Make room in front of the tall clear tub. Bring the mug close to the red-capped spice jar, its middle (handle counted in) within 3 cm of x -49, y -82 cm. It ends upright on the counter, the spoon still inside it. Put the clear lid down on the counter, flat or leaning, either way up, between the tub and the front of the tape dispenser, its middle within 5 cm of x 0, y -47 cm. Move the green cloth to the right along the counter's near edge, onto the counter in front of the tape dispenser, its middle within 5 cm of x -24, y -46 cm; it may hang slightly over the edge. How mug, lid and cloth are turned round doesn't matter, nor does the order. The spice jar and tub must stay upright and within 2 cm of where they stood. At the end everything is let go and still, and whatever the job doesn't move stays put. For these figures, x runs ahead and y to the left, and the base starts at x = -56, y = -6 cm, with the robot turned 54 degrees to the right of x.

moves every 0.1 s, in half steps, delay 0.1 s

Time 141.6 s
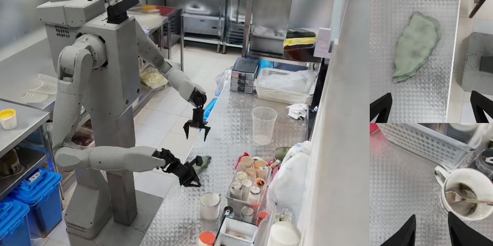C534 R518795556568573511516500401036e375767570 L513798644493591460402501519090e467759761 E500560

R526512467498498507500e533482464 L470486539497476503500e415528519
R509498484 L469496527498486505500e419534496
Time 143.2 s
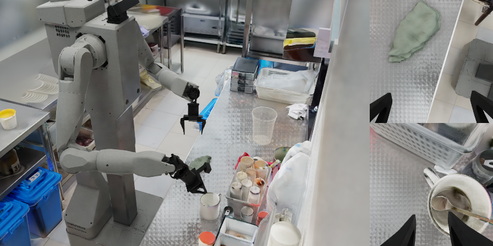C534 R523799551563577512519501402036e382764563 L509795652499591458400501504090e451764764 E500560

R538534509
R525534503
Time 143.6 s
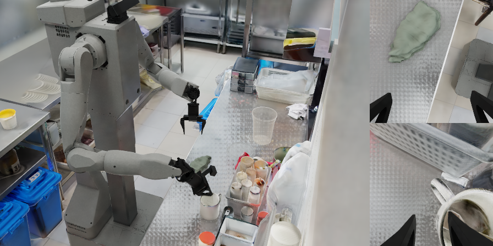C534 R530806556564576514519502402036e388766567 L509795652499591458400501504090e451764764 E500560

R500510496e498494490
R498506494
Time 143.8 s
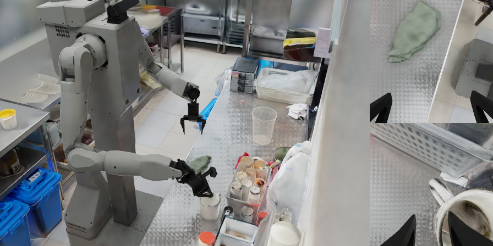C534 R530808555564575513519501402036e388766567 L509795652499591458400501504090e451764764 E500560

R500502494
R500502496
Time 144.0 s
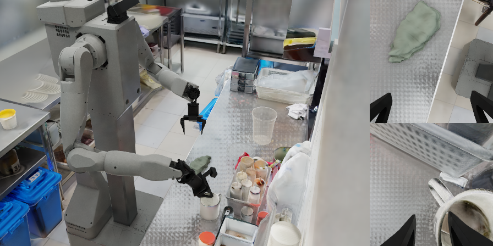C534 R530808555564576513519501402036e388766566 L509795652499591458400501504090e451764764 E500560

R500502496
R499502496
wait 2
R499500498499500498465
R499500498499500498465
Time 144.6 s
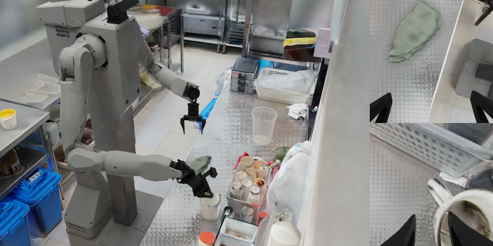C534 R530808554564576512518500402028e388766566 L509795652499591458400501504090e451764764 E500560

R501500502500498500480
R501500504500498500490
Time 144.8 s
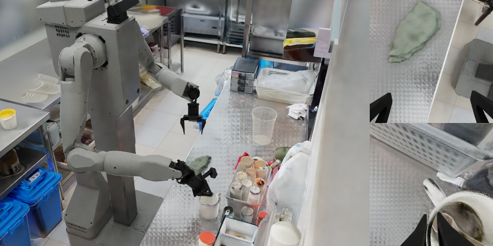C534 R530808554565575512518500402011e388765566 L509795652499591458400501504090e451764764 E500560

R502500506500500500490
R501502504500500500490
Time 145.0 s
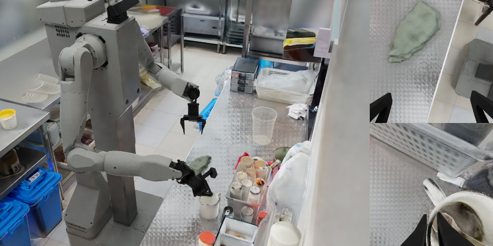C534 R530808554564576512519500402011e388765566 L509795652499591458400501504090e451764764 E500560

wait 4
R498488501
R497476499
R489470472
R483462444
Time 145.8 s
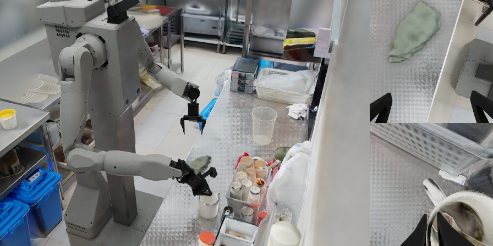C534 R529808555563577513519501402011e388765565 L509795652499591458400501504090e451764764 E500560

R476466409
R472474393496502495490
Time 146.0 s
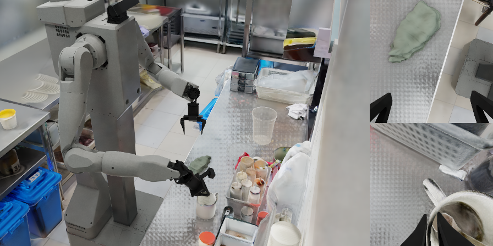C534 R527807553562577515520504402011e386764563 L509795652499591458400501504090e451764764 E500560

R473478395496502495490
R473482406
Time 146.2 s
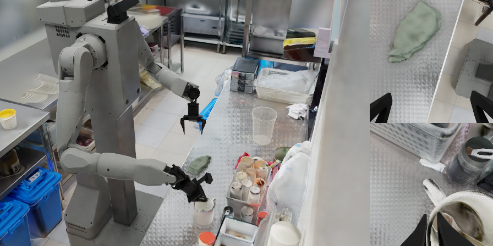C534 R523806540562577513519502402011e383761558 L509795652499591458400501503090e451764764 E500560

R479492429e483470460
R487500443e488476468
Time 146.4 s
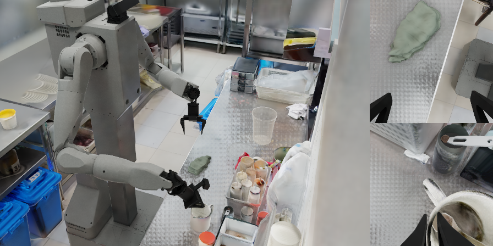C534 R520806533562577513519502402011e381758554 L509795652499591458400501503090e451764764 E500560

R497502463
R507502478
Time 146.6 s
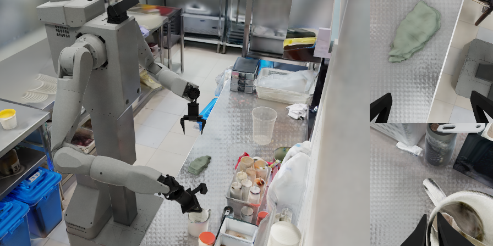C534 R518808529562577513519501402011e380756551 L509795652499591458400501504090e451764764 E500560

R509502490
R509500495
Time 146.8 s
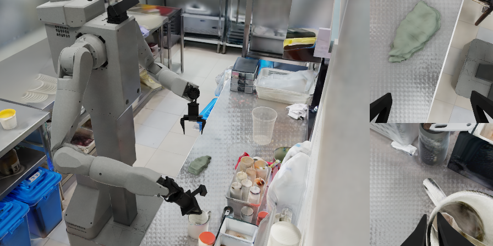C534 R518808527563577513519501402011e380755551 L509795652499591458400501504090e451764764 E500560

R507500495
R505498496
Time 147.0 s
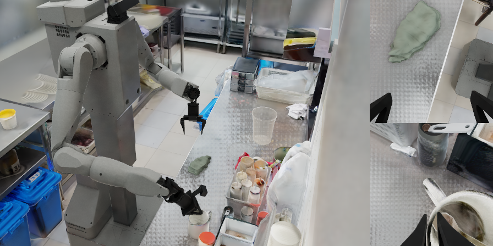C534 R518808526563576513519501402011e380756551 L509795652499591458400501504090e451764764 E500560

R503498497
R503498497
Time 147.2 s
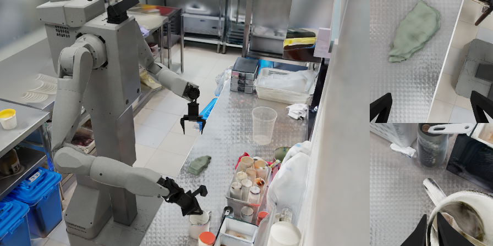C534 R519808526563576513519501402011e380756551 L509795652499591458400501504090e451764764 E500560

R503498497
R503498497
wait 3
R501498497500500500526
R499496498500500500526
R500482500500500500521
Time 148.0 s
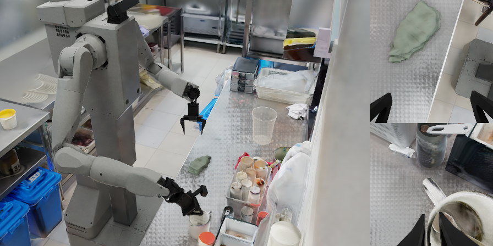C534 R519808526563576512519500402024e380756551 L509795652499591458400501504090e451764764 E500560

R501468502
R486440503501500497500
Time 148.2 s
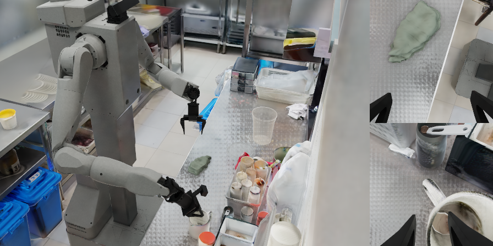C534 R519807527564576512519500402036e380756551 L509795652499591458400501504090e451764764 E500560

R474420504502500495500
R439432502504498483500
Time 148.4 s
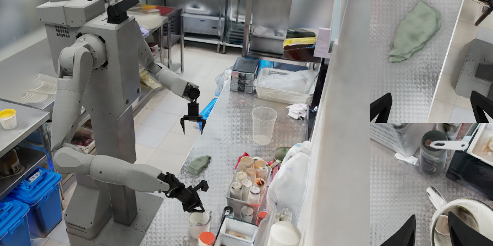C534 R520802527564575512519500402036e380755551 L509795652499591458400501503090e451764764 E500560

R407466507506498476500
R395494516506498476500e370490517
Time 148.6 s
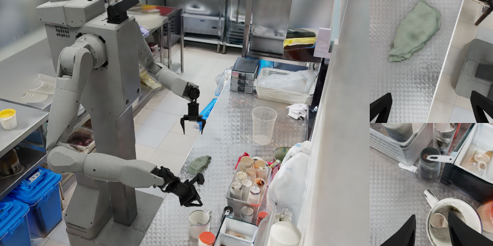C534 R516790525570570512518498402036e373754549 L510795652499591458400501503090e451764764 E500560

R395498522509498478500e372490523
R416492521507496480500e397490522
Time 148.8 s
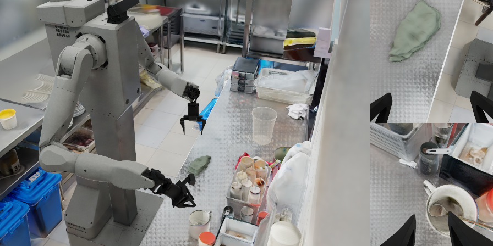C534 R509791525574566513518499402036e365753550 L510795652499591458400501503090e451764764 E500560

R433492515505498485500e421490517
R459498509504500492500e453494511
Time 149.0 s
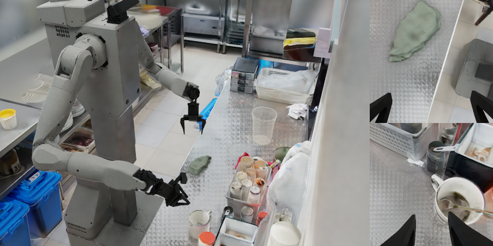C534 R503790527578561514519499402036e357753552 L510795652499591458400501503090e451764764 E500560

R482508513
R498502511
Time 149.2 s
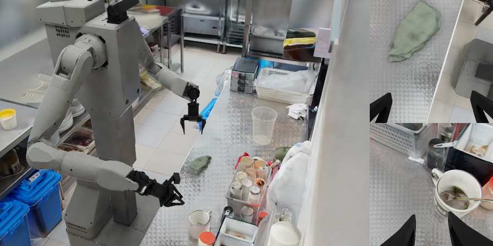C534 R498791527579560514518500402036e352752554 L509795652499591458400501503090e451764764 E500560

R501496504
R501494502
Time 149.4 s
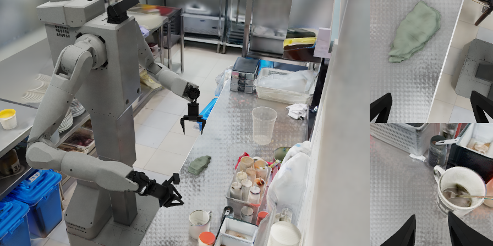C534 R498791528578560515518500402036e352752554 L509795652499591458400501504090e451764764 E500560

R501494504
R501496504
hold
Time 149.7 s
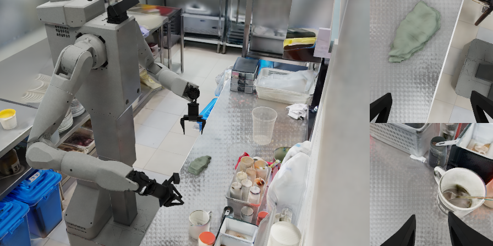C534 R498791528579560515518500402036e352752554 L509795652499591458400501504090e451764764 E500560

hold
hold
